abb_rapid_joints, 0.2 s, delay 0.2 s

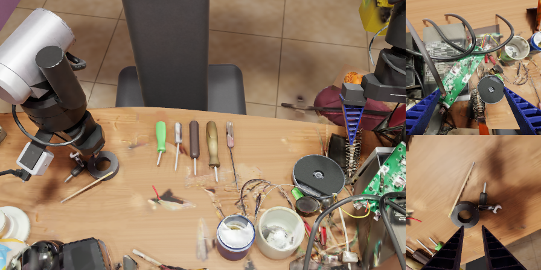R joints -39 -49 58 -106 -52 79 6, 264 -173 67, 0 1 -100, -57 -82 -1, 31. L joints 7 29 17 -130 38 86 92, 337 336 197, 53 -8 -84, -15 -99 0, 103. Camera 650 36 753, -52 2 -86, 3 100 0
T_ROB_R: MoveAbsJ [-39.4,-48.6,58.3,-106.4,-52.3,78.8,5.9], vmax, fine, tool0;
T_ROB_R: g_MoveTo 31.1;
T_ROB_L: MoveAbsJ [6.7,29.3,17.2,-130.3,37.7,85.8,92.0], vmax, fine, tool0;
T_ROB_L: g_MoveTo 103.4;

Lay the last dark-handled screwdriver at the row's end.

T_ROB_R: MoveAbsJ [-38.7,-50.8,56.2,-104.3,-54.4,77.9,6.0], vmax, fine, tool0;
T_ROB_R: g_MoveTo 32.3;
